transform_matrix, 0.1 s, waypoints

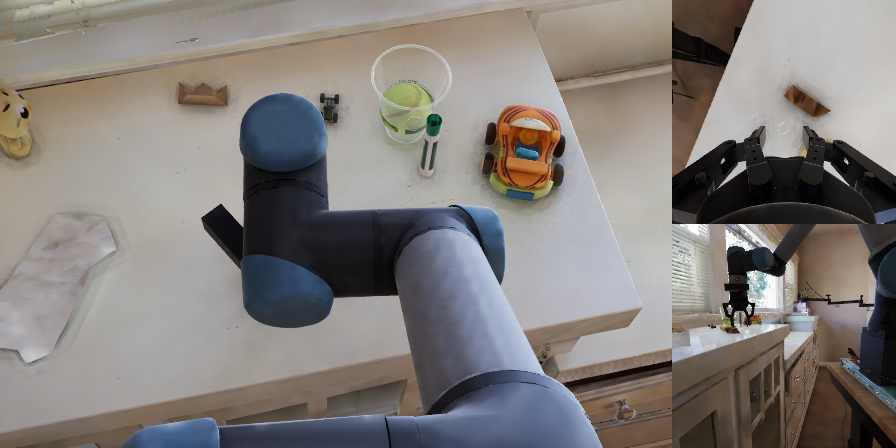R 561 -164 38, 0 -1 -100, 99 16 0, 50. Camera 162 25 1004, 39 -24 -89, -52 -86 0
matrix: -0.164 0.986 -0.002 0.561 0.986 0.164 -0.005 -0.164 -0.005 -0.002 -1.000 0.038; gripper: 0.050

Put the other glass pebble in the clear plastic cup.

matrix: -0.161 0.987 -0.008 0.560 0.987 0.161 -0.001 -0.166 0.000 -0.008 -1.000 0.024
